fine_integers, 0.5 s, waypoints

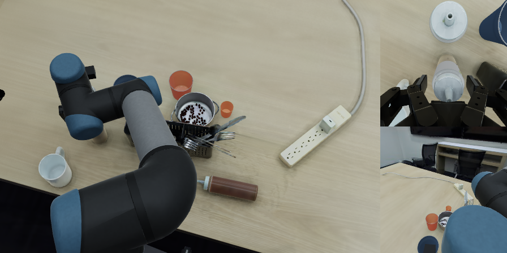R 362 538 134, 0 0 -100, 58 -82 0, 62. Camera -26 52 1360, 36 17 -92, 42 -91 0
36197,53759,13447,29947,9488,57,6235

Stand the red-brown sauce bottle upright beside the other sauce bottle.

36052,53528,18299,29926,9472,-45,7053
